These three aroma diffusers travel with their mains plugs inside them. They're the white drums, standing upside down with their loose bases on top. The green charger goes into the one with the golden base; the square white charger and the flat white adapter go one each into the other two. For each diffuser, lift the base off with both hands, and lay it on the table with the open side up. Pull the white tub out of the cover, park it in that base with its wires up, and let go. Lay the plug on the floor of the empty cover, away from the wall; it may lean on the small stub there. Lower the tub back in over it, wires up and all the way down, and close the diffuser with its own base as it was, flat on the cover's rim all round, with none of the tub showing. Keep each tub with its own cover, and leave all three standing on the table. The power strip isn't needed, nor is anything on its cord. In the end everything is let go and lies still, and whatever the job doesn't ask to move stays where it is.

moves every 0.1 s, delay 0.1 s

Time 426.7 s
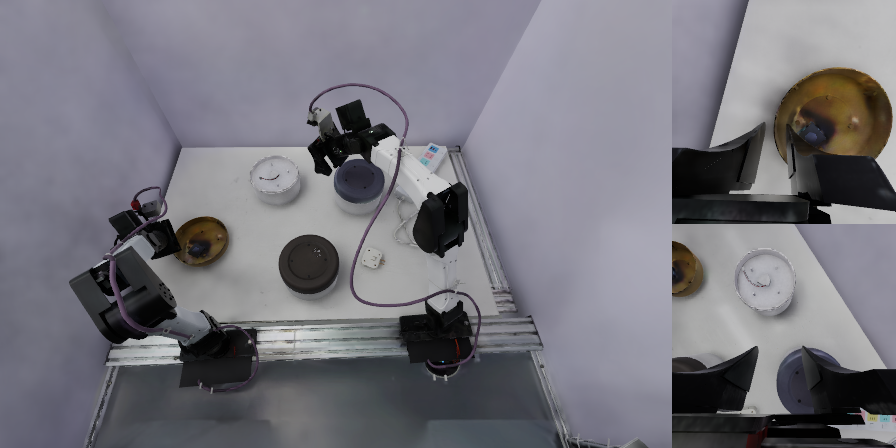C560 R488665400434563541551498586070 L370708347477578558593499537034

L497498504
L498498503
L499499501
hold
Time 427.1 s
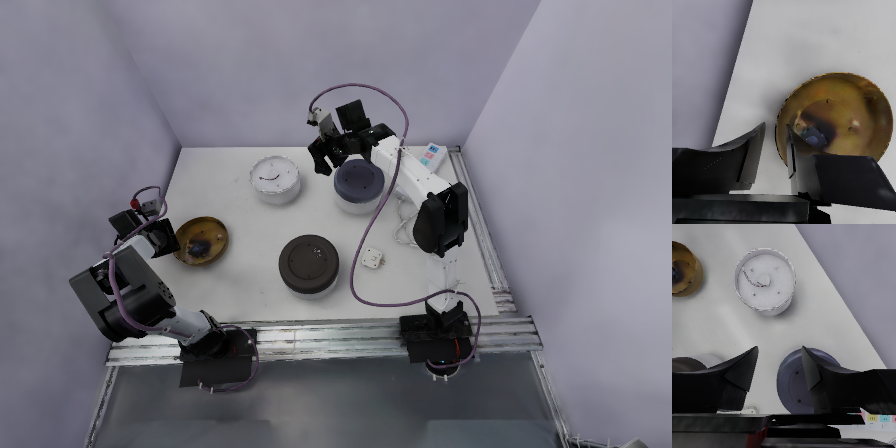C560 R488665400434563541551498586070 L369708348477577559593500537034

hold
hold
L500500500500500500466
L500500500500500500466
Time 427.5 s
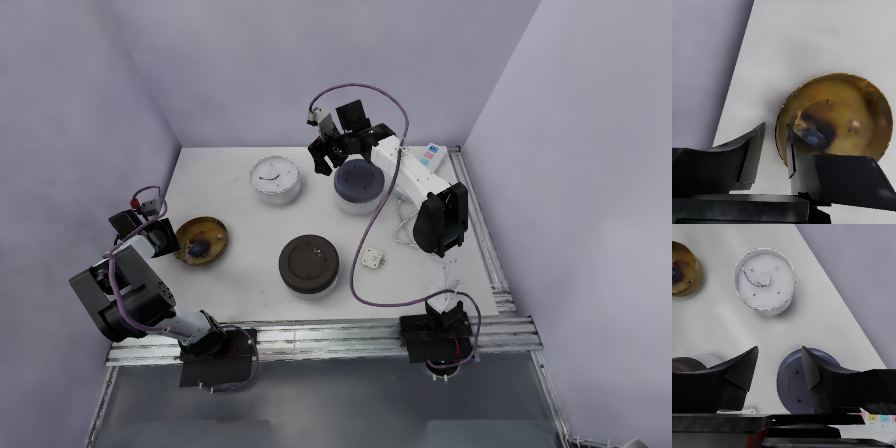C560 R488665400434563541551498586070 L369707348476577560593500537028

L499500499500500500478
hold
hold
hold
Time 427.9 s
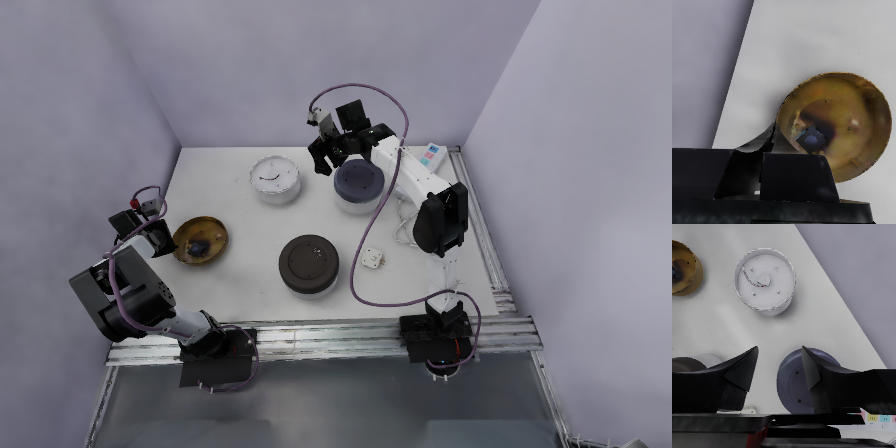C560 R488665400434563541551498586070 L369707348476577560593500537002

L500497500
L500494500
L500484500
L500474500
R497499499499500501500 L500465500
R494499497499501503500 L501459501501500501498
R481497490495504509500 L504457502502501501498
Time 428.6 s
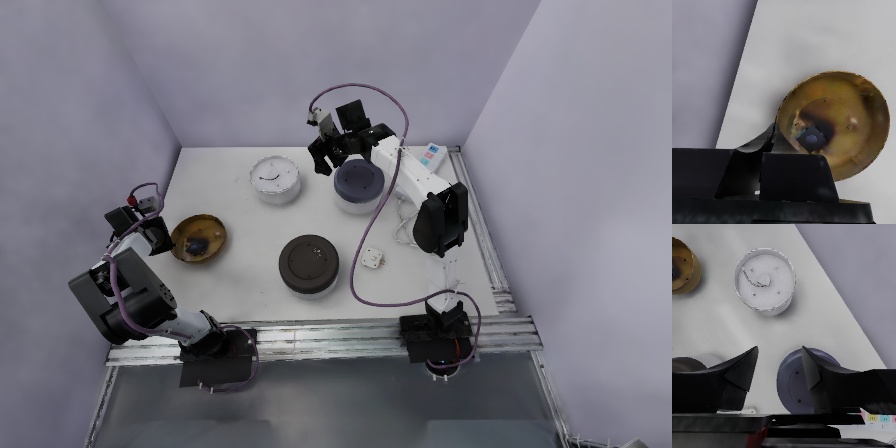C560 R488665400434563541551498586070 L369703349477577560593500537002

R469497483491507516500 L507458502
R449496471485510526505 L512454501502501500498
R433490461481512535505 L515448502502502499498
R423481454477513542506 L518442503503502499498
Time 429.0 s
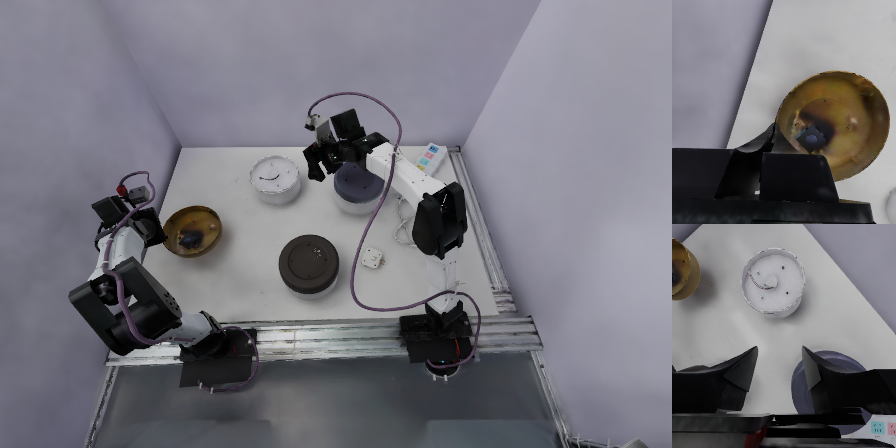C560 R481671395431561539557513581072 L369692350476575561593501536002

R419473452474514548500 L519438502503502498498
R423466452471513550505 L521439500503501497498
R427462451469511552500 L523441497502501496498
R435455448467508552505 L525443495502501496498
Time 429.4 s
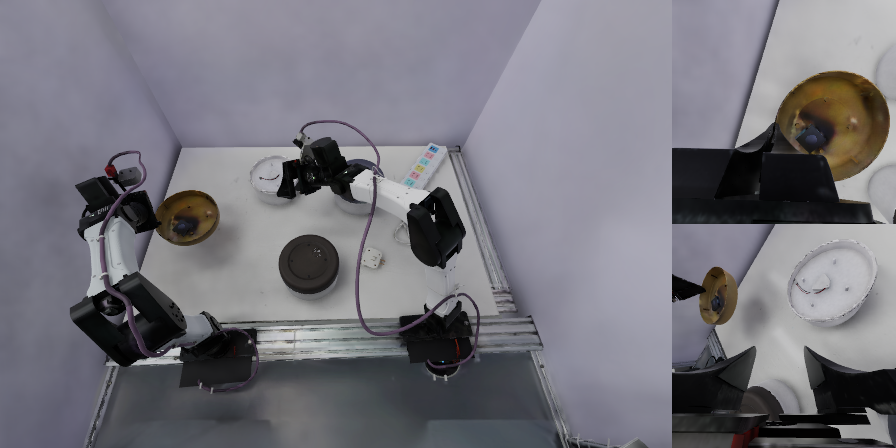C560 R460674378417545534556554563078 L372674353476572566595502532002

R441450446466505553500 L525444494503501496498
R451448447466502551500 L525447492503501496498
R460448449466499549500 L524449492503501496498
R471457459471498541500 L522458492503501496498
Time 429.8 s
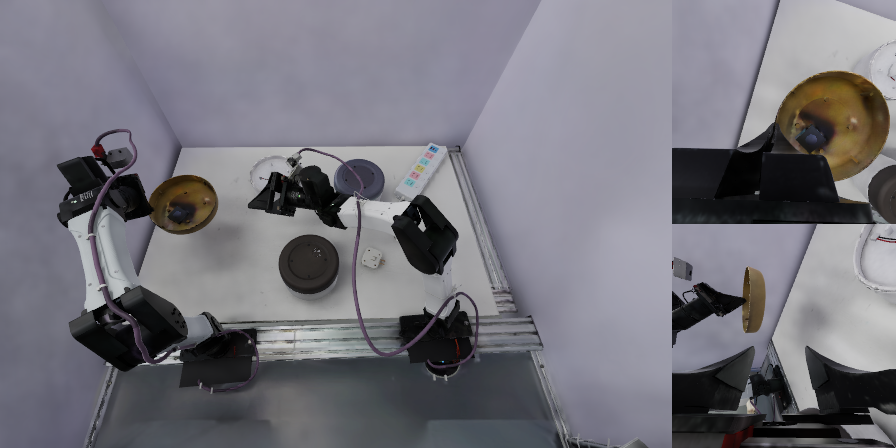C560 R443668359406519527528589535081 L376658353478569569595501530002

R479468469475498533500 L521466492502501496498
R482481486482499522500 L517479492501500496498
R482489497488501515500 L515485493501500496498
R485494504493502509500 L511489495501500497498
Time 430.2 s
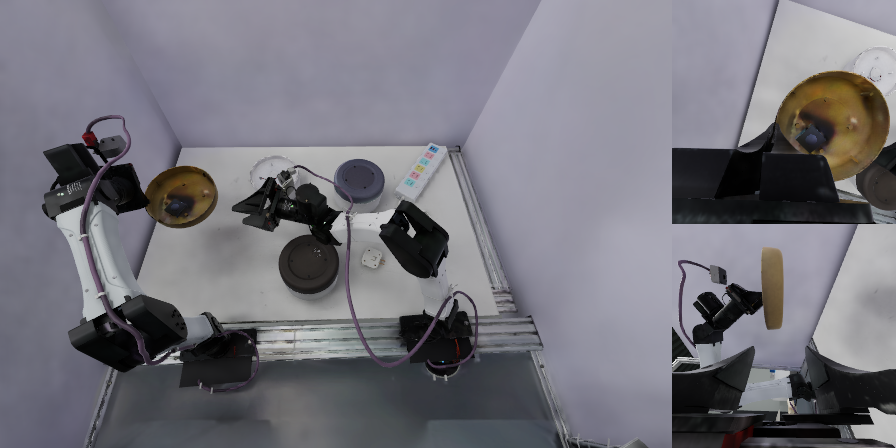C560 R436659349402498522501599513081 L379649352479568570596500529002

R486493506496502506500 L509490496502500497498
R490490504499502505500 L508489497503500498498
R492491503500502505500 L508488498503500498498
R494495502500502503500 L508488498503500498498
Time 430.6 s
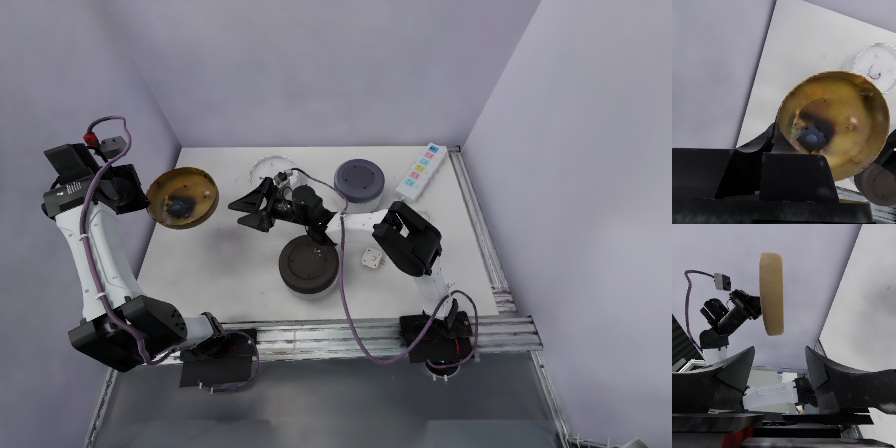C560 R433658350403495523497600509081 L380650352479569569596499529002

R494498502500502503500 L507489499503500498498
R495498502500502503500 L506491499
R495498502500502503500 L504496500
R495498501 L502500500
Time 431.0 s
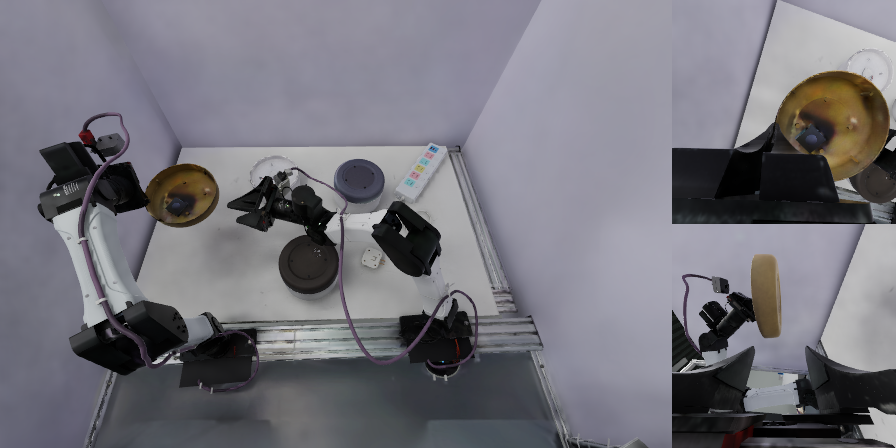C560 R433658350403494523496600509081 L381646351480568571596498529002

R497498501 L501502501
R499497501 L500502501
R500497501 L499502501
L499502501
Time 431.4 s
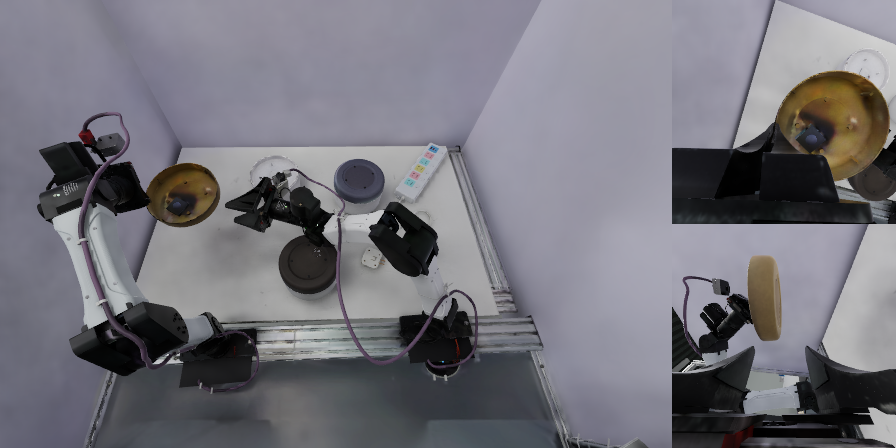C560 R432658350403492524494599509081 L382646351481568571596497529002

L499502501
L499502501
L499502501
L499502501
L499502501
L499502501
L499502501
L499501501
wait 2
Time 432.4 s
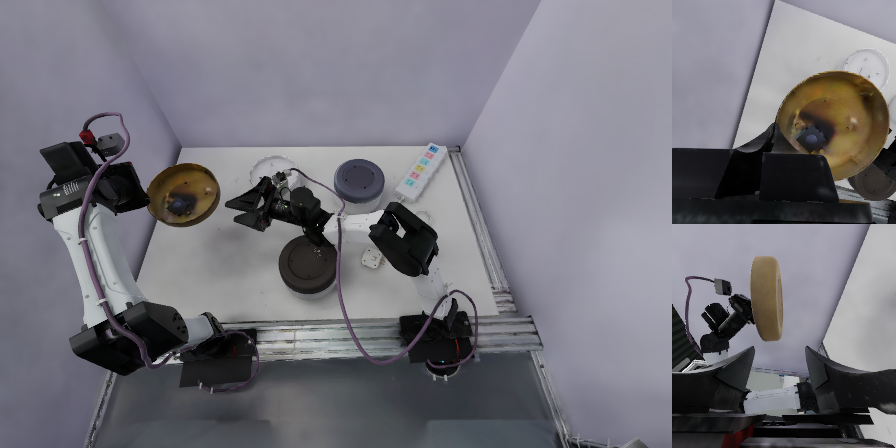C560 R432657350403492525494599509081 L382646351481568571596497529002

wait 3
R500500500
R499499500
R496495501501500498500
R494491501
R491489501502500497500
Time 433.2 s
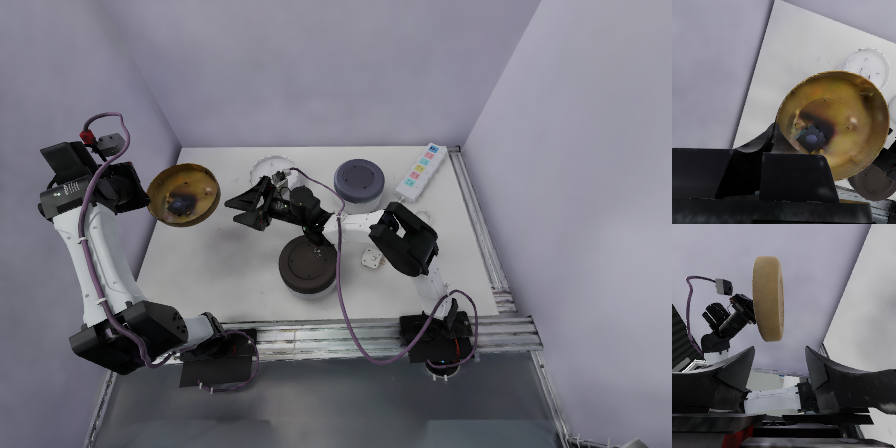C560 R431656350403491525493599509081 L382647351481568571596497529002

R491490500502500496500
R490492499502500496500
R490493498502500495500
R492496498502500496500
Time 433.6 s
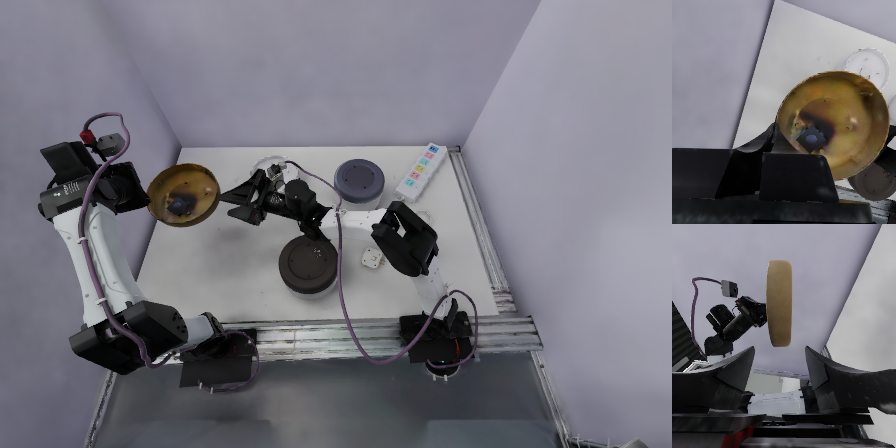C560 R429651351403491524493599511081 L382647351481568571596497529002

R494500498502500496500
R496504499501501496500
R497506499500501496500
R498505499500501497500
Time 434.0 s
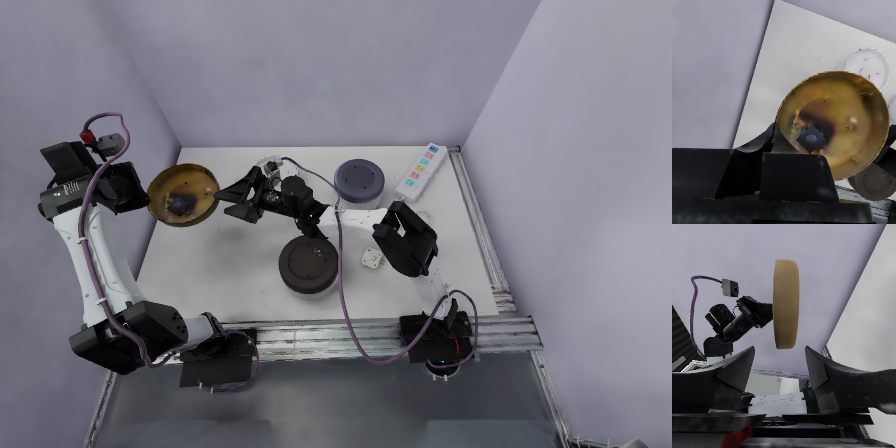C560 R427649351403492524495599512081 L382647351481568571596497529002

R498504499
R498503499
R499502499
hold
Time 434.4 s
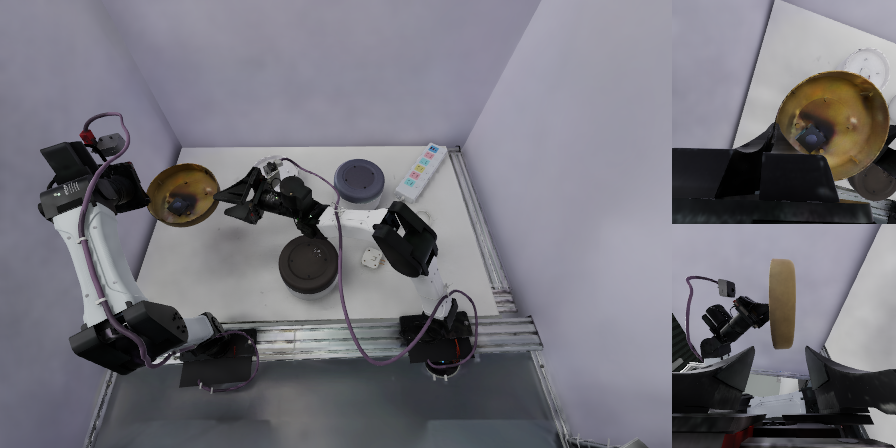C560 R427650351403494524497599512081 L382647351481568571596497529002

hold
hold
R500498500
R500498500
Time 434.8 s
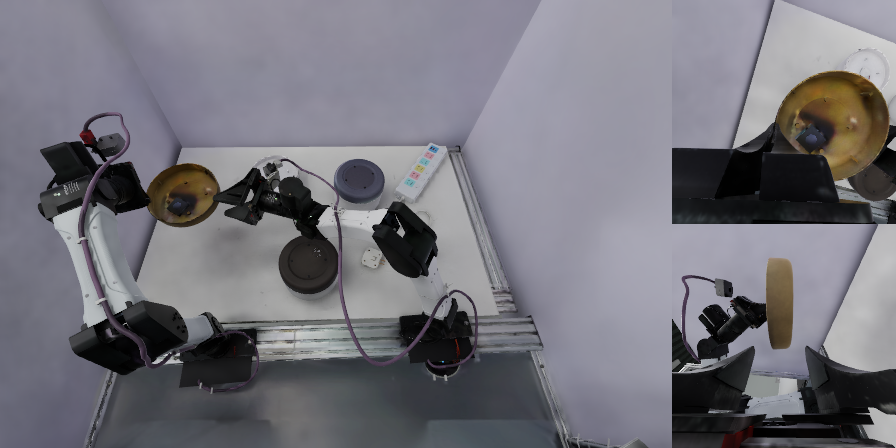C560 R427651351403495525498599512081 L382647351481568571596497529002

R500497500
R500498500
R500498500
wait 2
R499499500
R498499500
R494499501
R491501502
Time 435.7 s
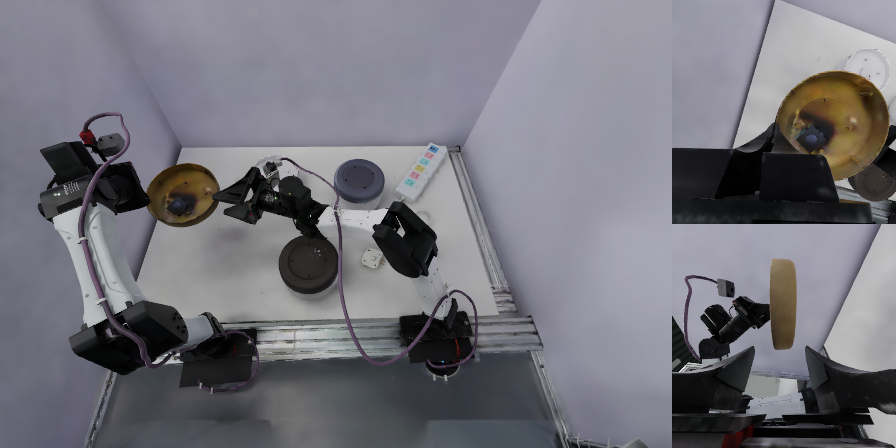C560 R427649351403494525497599513081 L382647351481568571596497529002

R488504503
R486509504
R486514504498500497500
R486515505498500497500
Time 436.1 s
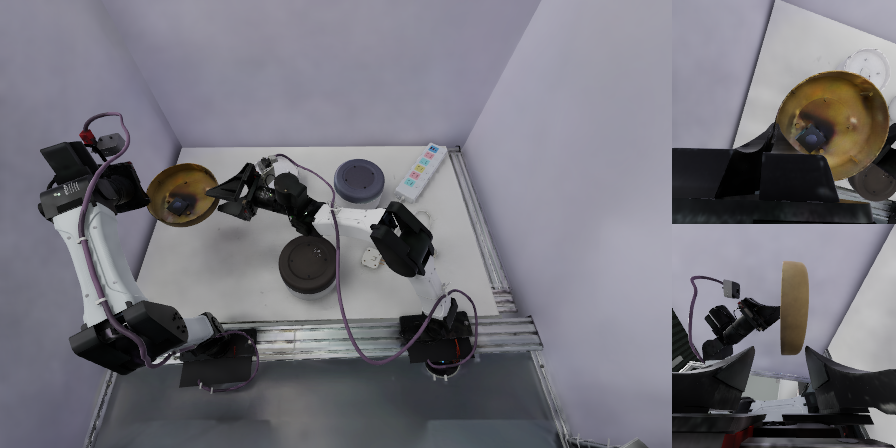C560 R423647351403491524494599514081 L382647351481568571596497529002

R487515504498500497491
R487515504499500497491
R490514503499500497491
R492513502
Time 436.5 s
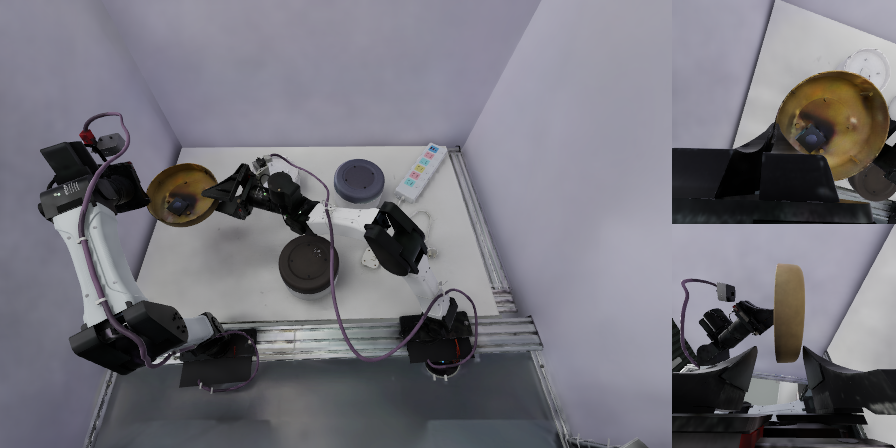C560 R420648353403492524495599514073 L382647351481568571596497529002

R495512501
R496511501
R497511501
R498511501
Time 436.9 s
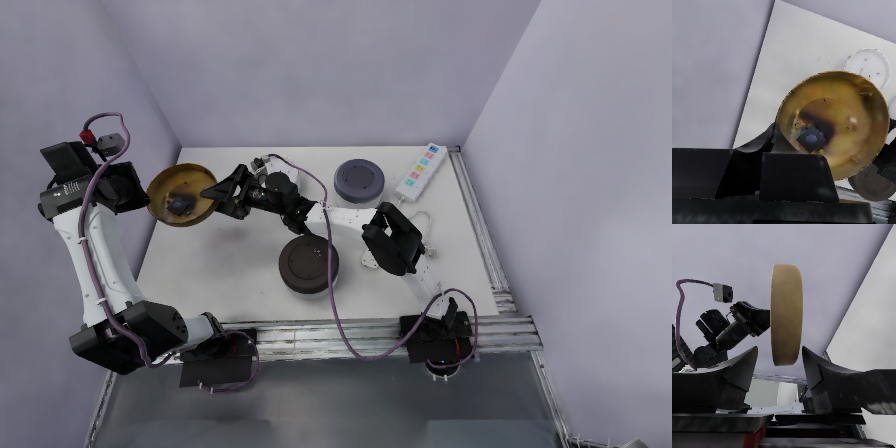C560 R419649353403493524496599514071 L382647351481568571596497529002

R498511501
R498510501
R498510501
R499507501
R499504500
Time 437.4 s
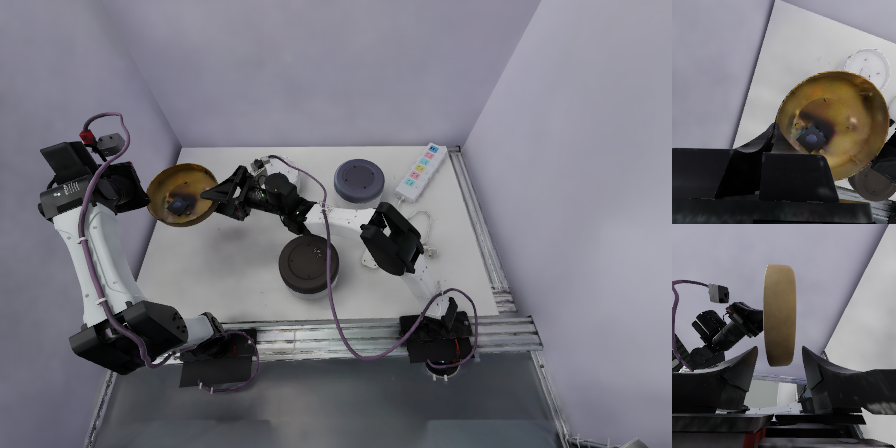C560 R418651353403494524497599513071 L382647351481568571596497529002

hold
hold
hold
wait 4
R501499500500500501460
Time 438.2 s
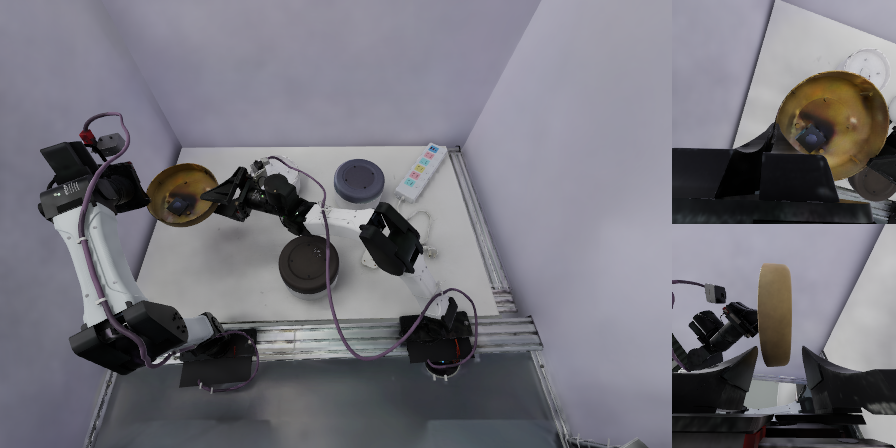C560 R418652353403495524498599513071 L382647351481568571596497529002

R500498500500500501460
R500498500500500501460
R500499500500500501465
R501499500500500501465
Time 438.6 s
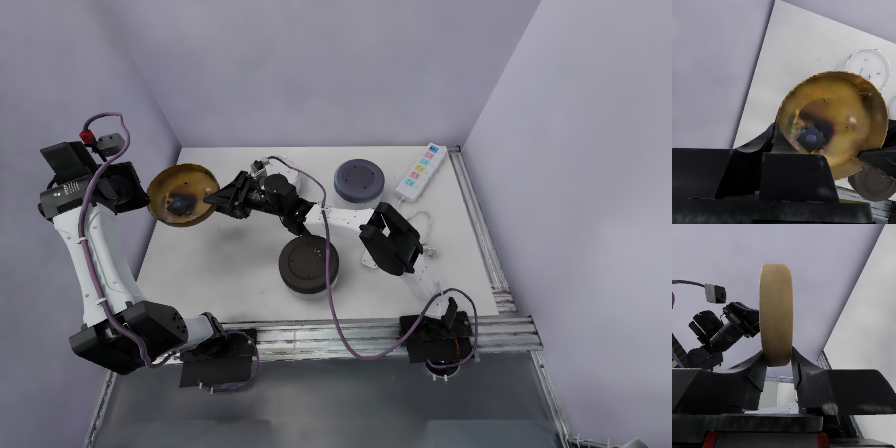C560 R418652353403495524498599513036 L382647351481568571596497529002

R501499500500500501465
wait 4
L500500500500500500514
L500500500500500500505
hold
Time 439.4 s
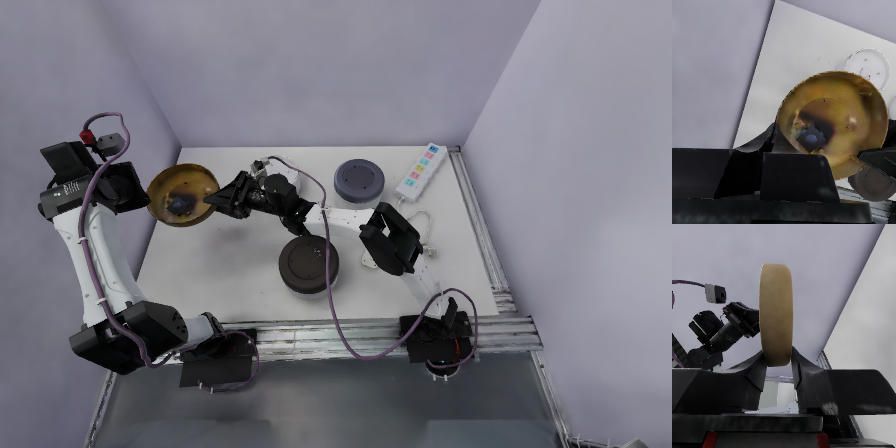C560 R418651353403495524498599513036 L382647352481568571596497529007

hold
R500502500
R500502500
R500502500
R500502500 L500501499500500500513
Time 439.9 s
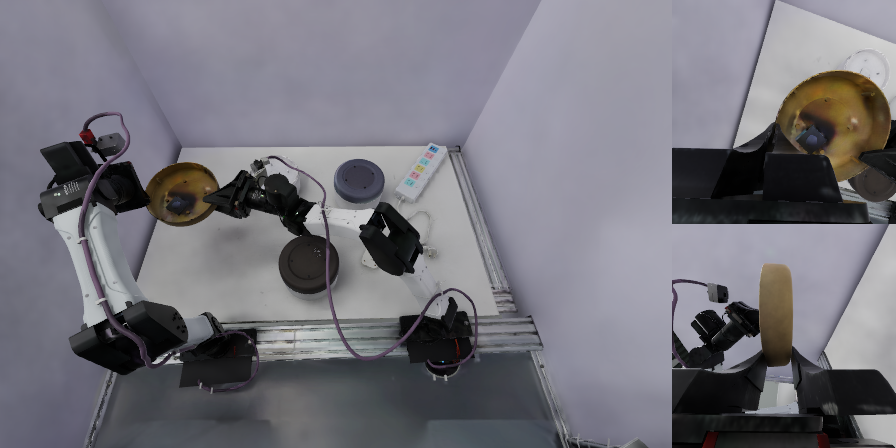C560 R418651353403493524497599513036 L382646352481568571596497529004

R500502500 L500501499500500500513
L500501499500500500510
hold
hold
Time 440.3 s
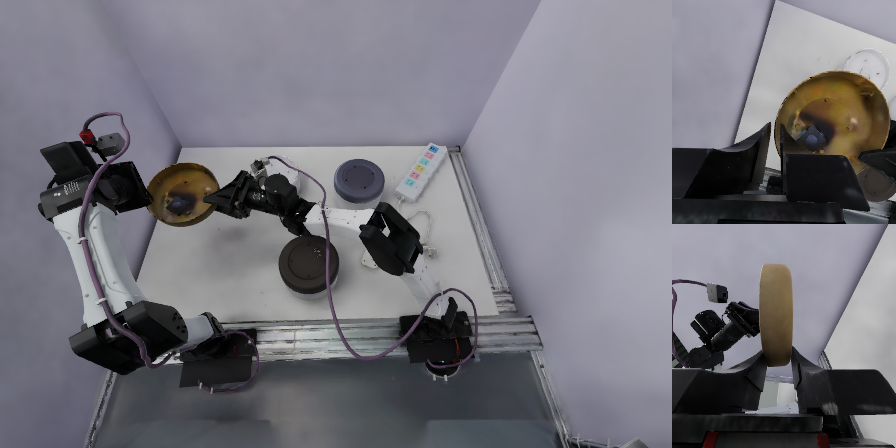C560 R418651353403494524497599513036 L382646352481568571596497529016

hold
L500499498500500500511
L501497497500500500511
L502487493499500500510
L504478489
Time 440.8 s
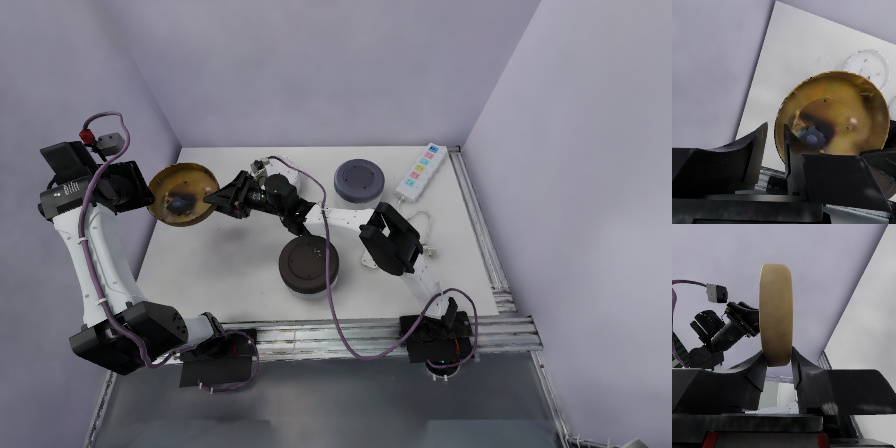C560 R418651353403494524497599513036 L382646352480567571596497529027

L505469485
L507470482
R501503503506501498490 L510486484496500495500
R503506506511503496490 L510501489495500492500
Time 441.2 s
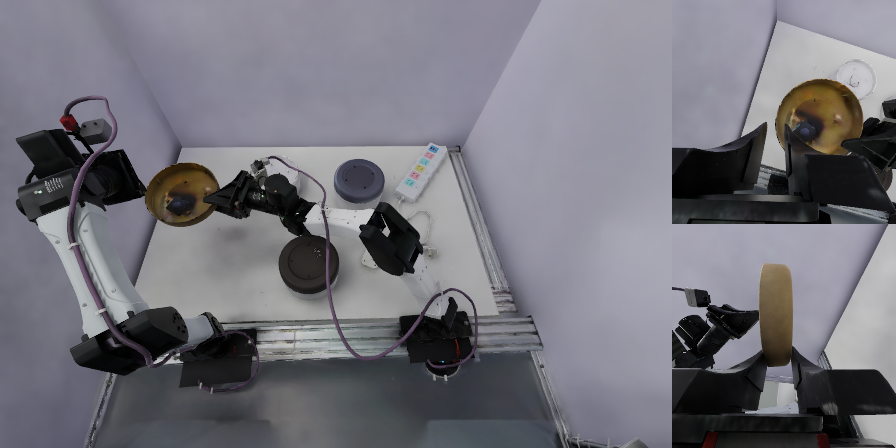C560 R418651353403494524497599513036 L383633350478562575596499529029

R506510513522505492490 L514519499495499487500
R509514519532508489490 L517526507497498483500
R512515526542510486490 L522533515499497478500
R515515532549511484490 L524537521501496476500
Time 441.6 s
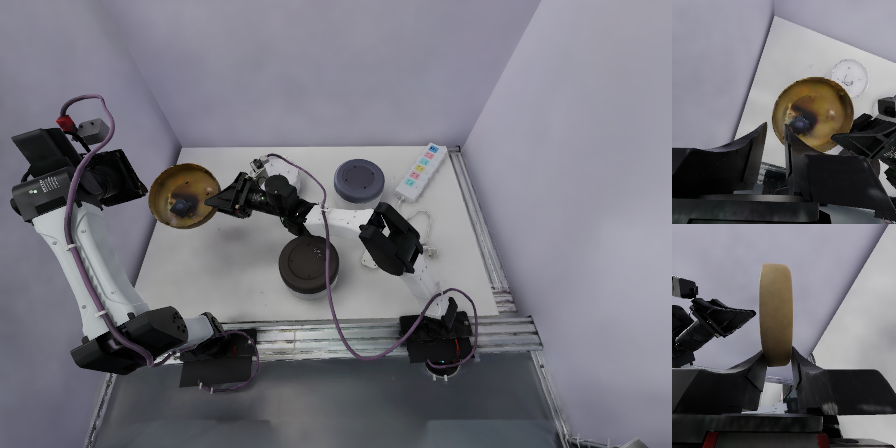C560 R418654354403495525503595530036 L385635349481565573595492531029

R519512539554512483490 L526533527504496475500
R522509541557513482490 L526530529506496475500
R523506541558513481490 L525527530507495476500
R523502540559512480490 L526527530507495475500
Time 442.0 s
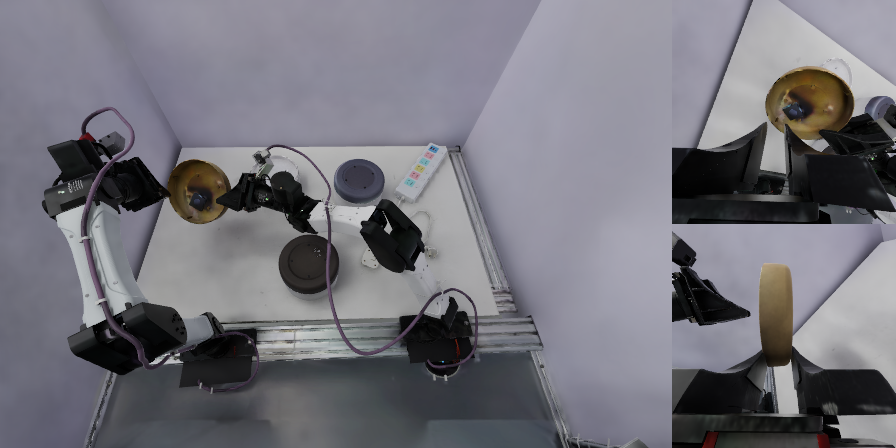C560 R423661363405497531520571568036 L391647355493568573589472535029

R524494540560511480490 L527527530506495475500
R526489541560511480490 L526527529505495475500
R528487542560512479490 L526528528504495475500
R529485542559512478490 L526532528503495474500
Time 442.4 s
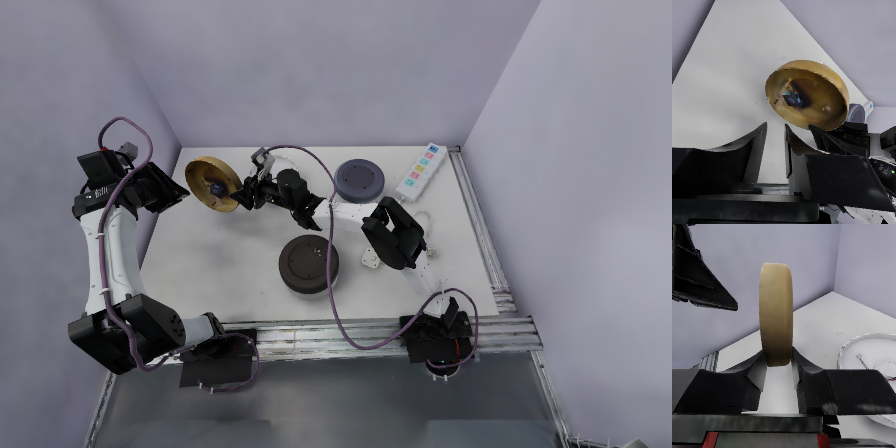C560 R428666373407499536535523591036 L398656362502565576579452538029

R530482541559511477490 L526534526502495474500
R531480540559511476490 L526534525502495474500
R533480539558511474490 L527532524502496474500
R533480538557511473490 L527531523502496474500
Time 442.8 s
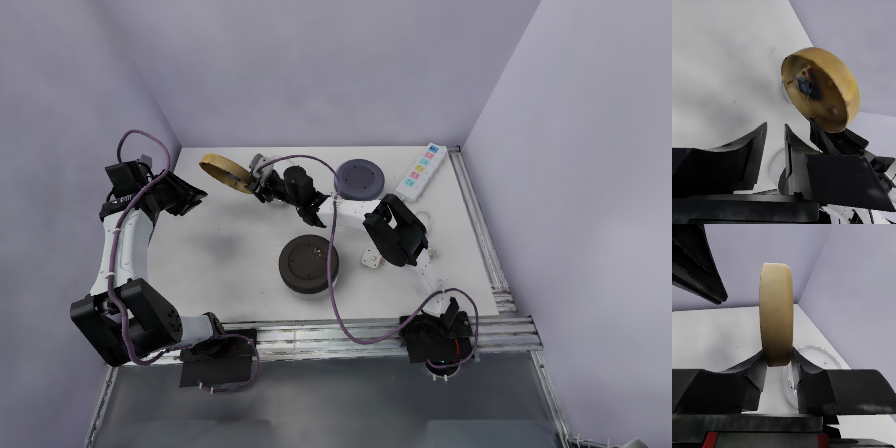C560 R435668384409500542540468586036 L404667368512562577564436542029

R534482537555510471490 L527530521501496474500
R534483535554510469490 L527530519500496474500
R534488534552509467490 L527528517500496474500
R534492532550509465490 L527527516500496474500
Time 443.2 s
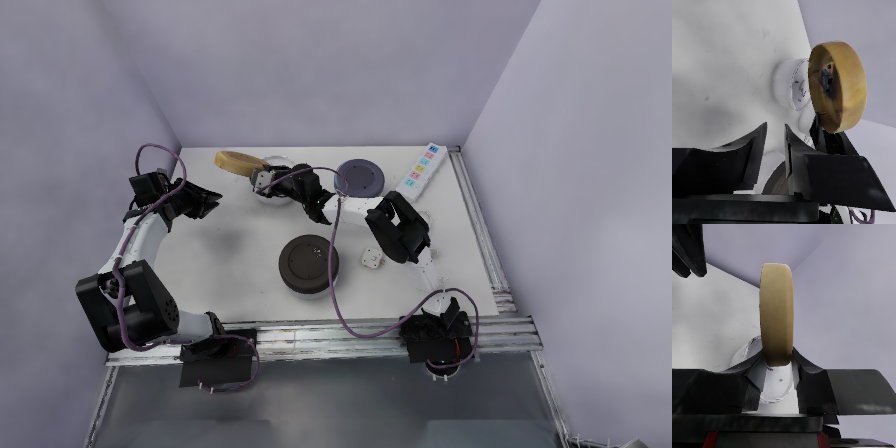C560 R443669394412503548529423557036 L411678373521559578546423545029

R531497528544507466490 L524524513500497476500
R529502524539507466490 L522520511500497479500
R522507518529505472490 L517513508500498484500
R517511513521504478490 L514508506500499487500
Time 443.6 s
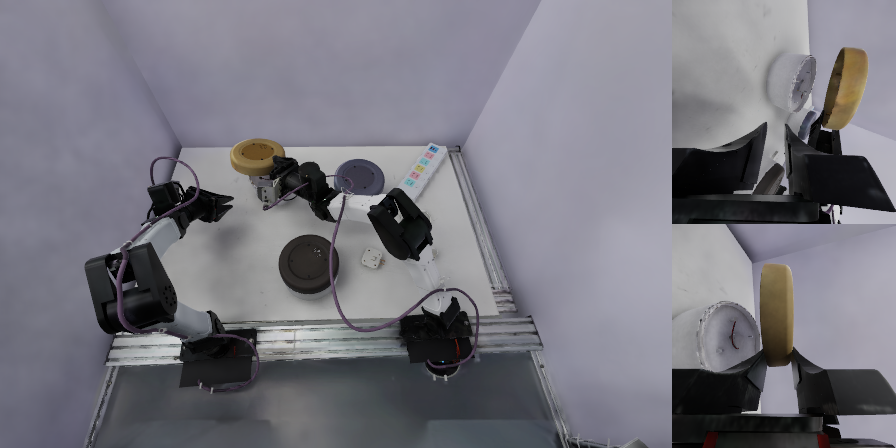C560 R451670402416507554505402519036 L417686377529554579528416547029

R512514507512502485490 L510504503500500491500
R509519504506501490490 L507504501500501494500
R508522503503501493490 L507506498499502495500
R507523503501501495490 L507508497498502496500
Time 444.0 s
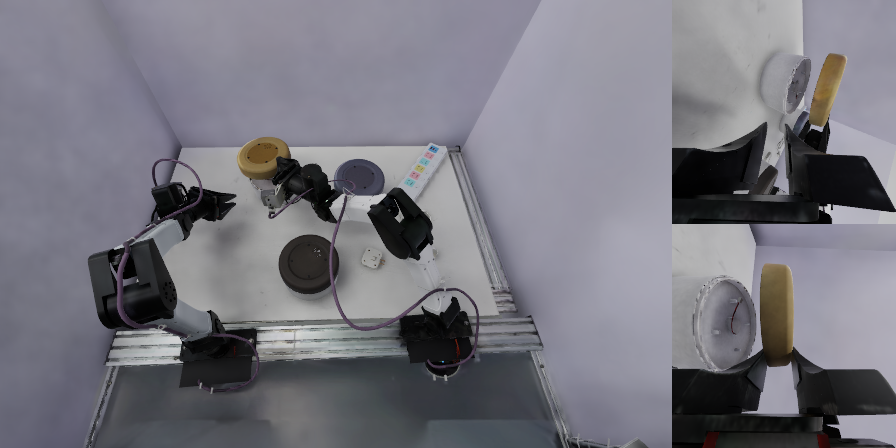C560 R453673403418511556491401507036 L418686379530550581522414546029

R506517504501501497490 L507509496497502496500
R506508505 L506510496497502497500
R505499505503502501490 L506509496497502497500
R505494505503502501490 L504505497498502498500
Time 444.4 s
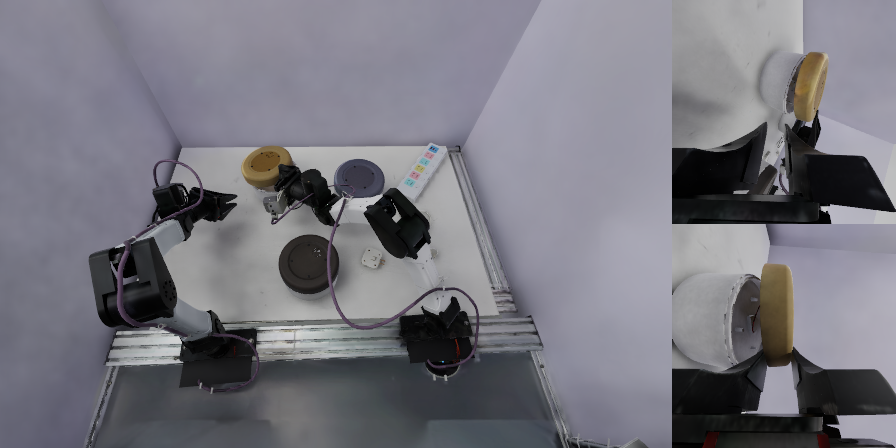C560 R454681402418516556486401509036 L419687378532550580520414546029

R505494505503502501490 L503501499
R504495505503501501490
R504495505503501501490
R504495504
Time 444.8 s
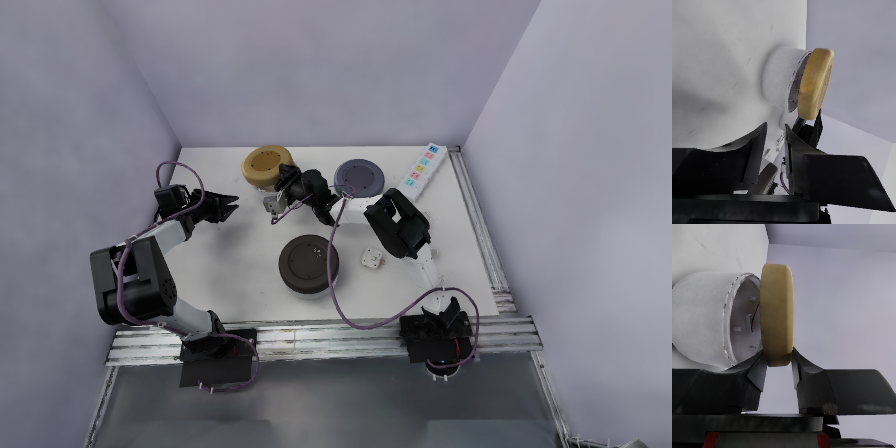C560 R454680403419515556487401508036 L420688378534550579519414547029

R503498504
R502499502
hold
hold
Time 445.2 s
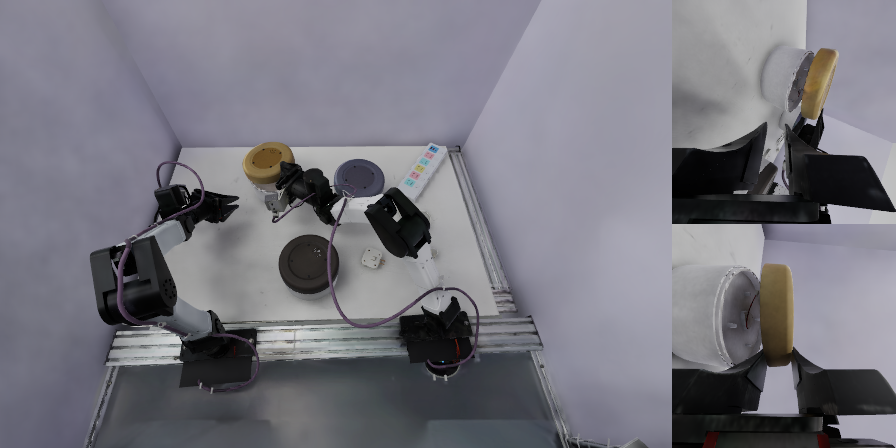C560 R455679404419513557488401506036 L420688378534550579519414547029

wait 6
R500503499
R500504499
R501508498498500499490
R502510497498500498490
R502511496498500498490
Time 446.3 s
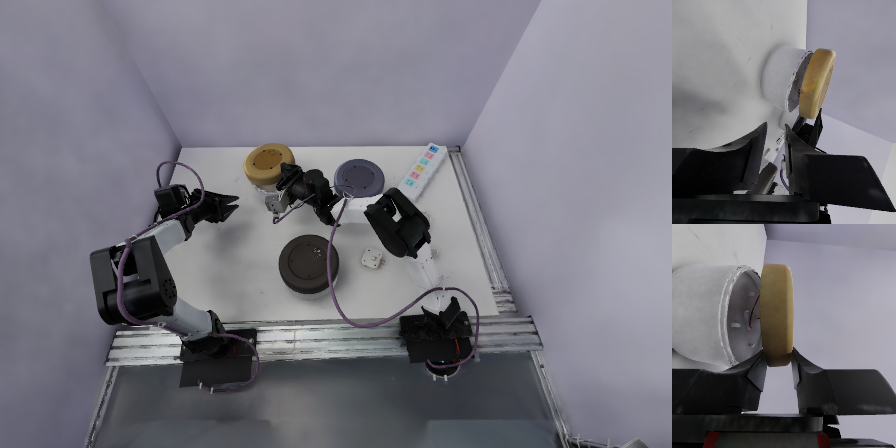C560 R455680404419514557487401506036 L420688378534551579519414547029

R503512496497500498490
R502509497
R501507497
R500504498
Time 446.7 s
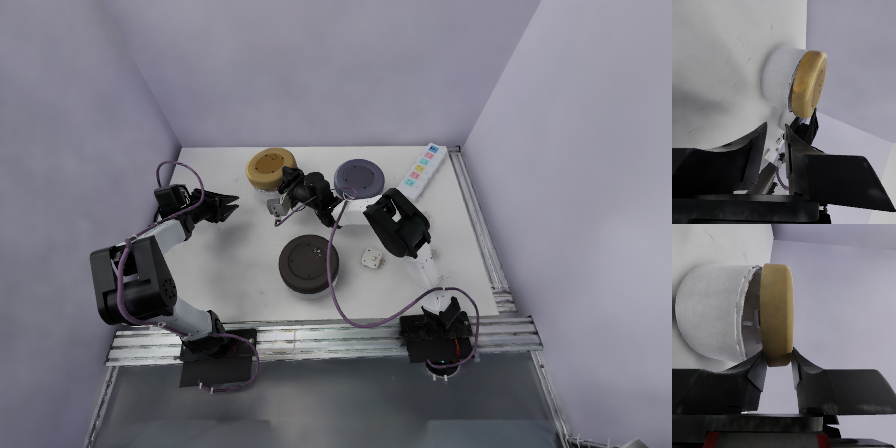C560 R456684403420517557485401508036 L420688378534551579519414547029

R500504498
R500504499
R500504499
R500503499
R500504499
R500503499
R500504499
R500503499
R500503499
R500503499
R500503499
R501503499
R501503500
R501503500
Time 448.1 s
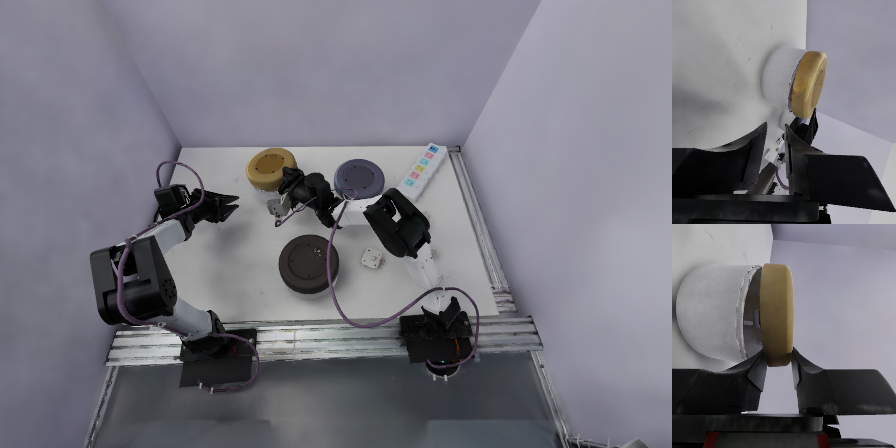C560 R457684403420516557486401508036 L420688378534551579519414547029

R500503500
R500503499
R500503499
R500503500
R500503500
R500503500
R500503500
R500502500
R500503500
R500503500
R501502500
R501502499
R502502499
R503502498
R504502498
R505502497
R506502496499500499509
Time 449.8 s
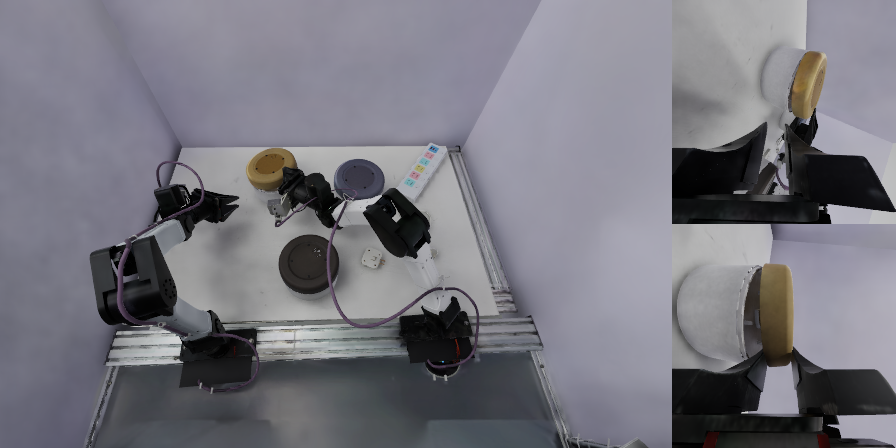C560 R457684402420516557486401508036 L420688378534551579519414547029

R507502496
R508501495499500498514
R508496494499499499505
R509488494501499500505
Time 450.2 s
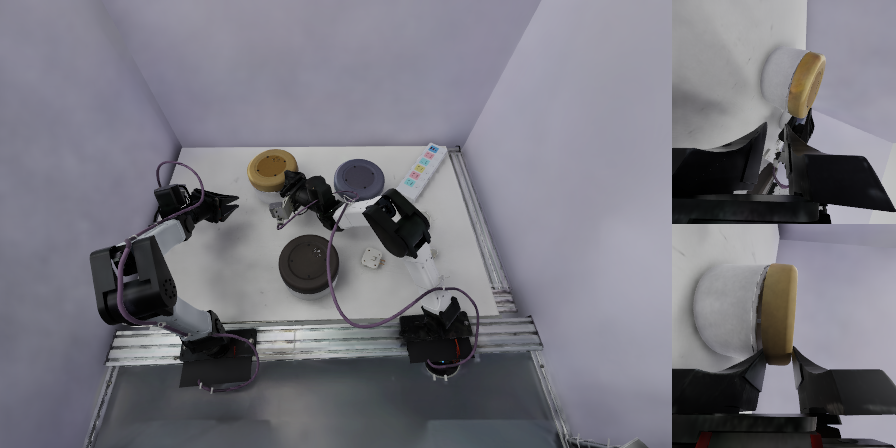C560 R458687401420519557484402510042 L420688378534551579519414547029

R510487493
R512485493501499500506
R513485493501499499505
R515484491500500499508
